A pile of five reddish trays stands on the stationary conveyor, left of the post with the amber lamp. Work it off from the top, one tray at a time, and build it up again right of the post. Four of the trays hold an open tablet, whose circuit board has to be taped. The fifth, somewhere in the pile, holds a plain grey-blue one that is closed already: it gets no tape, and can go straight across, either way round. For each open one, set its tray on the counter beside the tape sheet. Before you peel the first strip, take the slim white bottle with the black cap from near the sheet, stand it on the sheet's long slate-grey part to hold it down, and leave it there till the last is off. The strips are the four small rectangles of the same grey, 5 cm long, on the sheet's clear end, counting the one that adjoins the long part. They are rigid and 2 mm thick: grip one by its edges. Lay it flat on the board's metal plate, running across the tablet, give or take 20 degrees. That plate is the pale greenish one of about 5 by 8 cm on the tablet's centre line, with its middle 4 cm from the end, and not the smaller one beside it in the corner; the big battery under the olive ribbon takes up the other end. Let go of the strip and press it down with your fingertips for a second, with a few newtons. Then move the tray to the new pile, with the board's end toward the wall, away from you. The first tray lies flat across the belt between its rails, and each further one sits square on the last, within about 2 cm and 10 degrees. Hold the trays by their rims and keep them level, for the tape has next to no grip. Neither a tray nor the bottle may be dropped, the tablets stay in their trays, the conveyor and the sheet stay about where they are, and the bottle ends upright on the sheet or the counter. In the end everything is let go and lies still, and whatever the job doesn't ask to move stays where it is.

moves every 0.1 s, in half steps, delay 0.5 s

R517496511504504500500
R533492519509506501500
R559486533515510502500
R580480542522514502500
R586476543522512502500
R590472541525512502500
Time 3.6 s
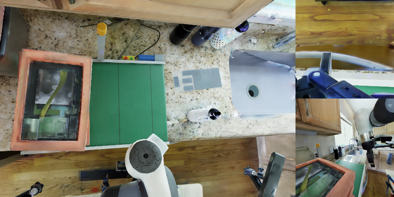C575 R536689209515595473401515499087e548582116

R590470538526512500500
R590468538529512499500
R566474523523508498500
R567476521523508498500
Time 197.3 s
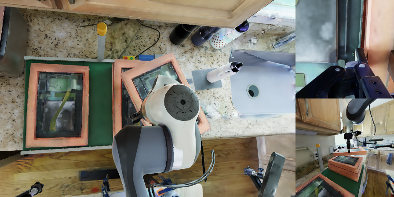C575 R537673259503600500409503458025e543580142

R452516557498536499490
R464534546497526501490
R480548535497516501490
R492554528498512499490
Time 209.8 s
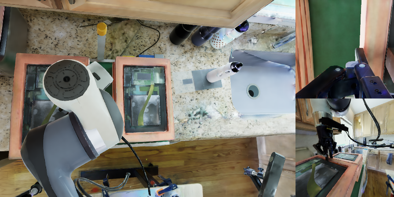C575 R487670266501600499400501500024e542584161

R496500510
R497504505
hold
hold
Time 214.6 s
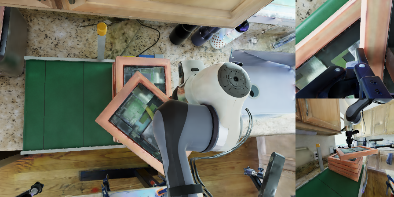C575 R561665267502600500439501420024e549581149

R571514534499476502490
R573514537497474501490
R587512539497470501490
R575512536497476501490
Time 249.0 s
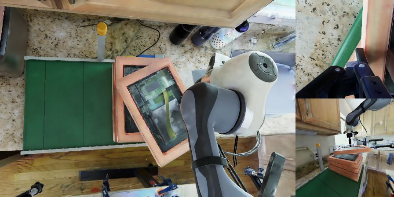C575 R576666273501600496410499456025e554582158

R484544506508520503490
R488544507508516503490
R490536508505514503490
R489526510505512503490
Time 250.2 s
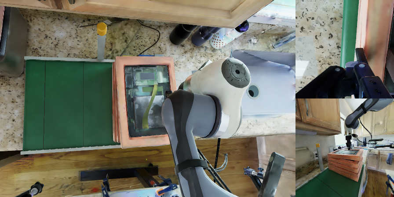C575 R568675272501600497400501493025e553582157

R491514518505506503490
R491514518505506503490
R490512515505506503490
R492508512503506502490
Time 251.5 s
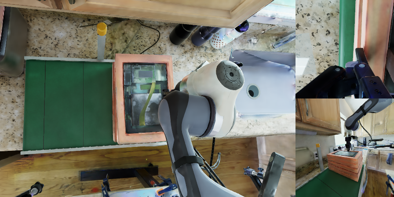C575 R566678274500600500400500496025e553583158

R501500498
R502502494
R502502494
R502502494
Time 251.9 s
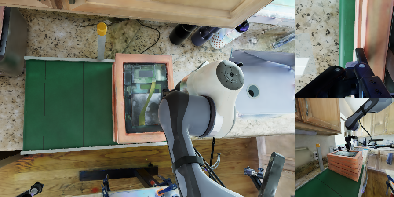C575 R566678274500600500400500497028e553583158

R502502494
R502502494
R502502494
R502502494
R500486496
R502470497
R502438497
R502408497
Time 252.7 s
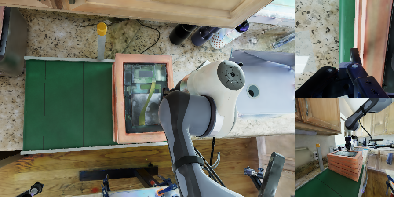C575 R566678275500600501400500497035e553583158

R502384482503500499508
R502374468503500499508
R502384449502502501518
R500398436502502501511
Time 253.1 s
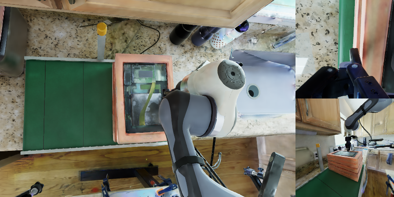C575 R566677274500600499400500496035e553582158

R500424441502502501516
R499444450502500501506
R499472468501500503505
R499492483
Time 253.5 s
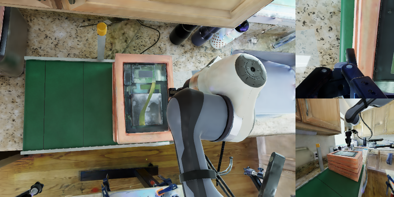C575 R567661271501600499400501496044e552581153

R498504492
R499508497
R499506497
R498504499
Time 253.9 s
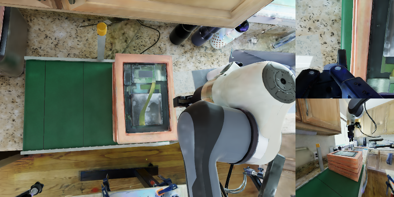C575 R567648263501600500400501496060e549580145

hold
hold
hold
hold
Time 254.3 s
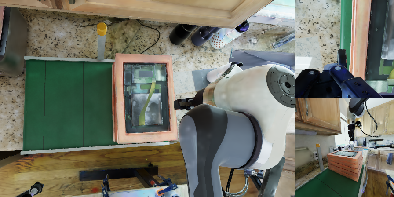C575 R567648262500600499400500496060e549580143

hold
hold
hold
hold
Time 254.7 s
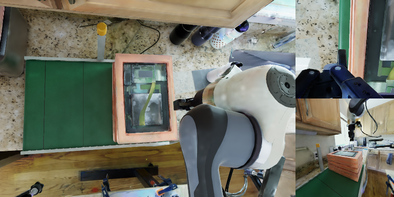C575 R567648261500600499400499496060e549580143

hold
hold
hold
hold
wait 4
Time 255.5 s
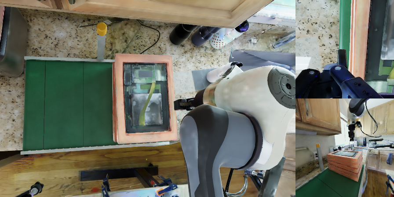C575 R567648262499600500400499496060e549580143

hold
hold
hold
hold
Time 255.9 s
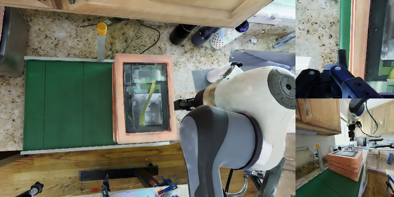C575 R567648261500600500400500496060e549580143

hold
hold
hold
hold
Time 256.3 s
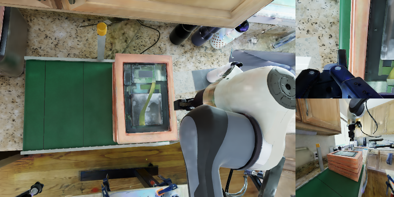C575 R567648262500600500400500496060e549580143

done
